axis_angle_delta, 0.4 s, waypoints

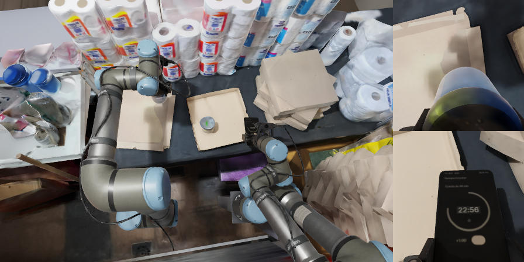R 358 -328 299, 46 -1 -89, -7 -100 -3, 81. L 565 154 413, -6 2 -100, -26 -96 0, 82. Camera 78 3 1381, 28 -3 -96, -5 -100 2

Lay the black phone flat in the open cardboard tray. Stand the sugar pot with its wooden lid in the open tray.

right position: 7.5 6.3 -3.5; rotation: -0.05 -0.66 0.75 19.1; gripper: 4.0
left position: -0.4 -16.2 -7.6; rotation: 0.01 0.02 -1.00 11.7; gripper: 4.1
